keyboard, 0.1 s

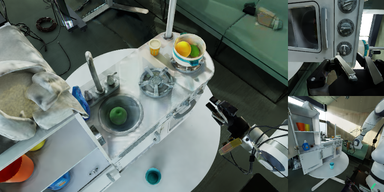R 267 775 373, -65 0 76, 0 -100 -1, 53. Camera 1177, 0 89 46, 100 0 0

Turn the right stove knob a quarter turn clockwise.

> x1
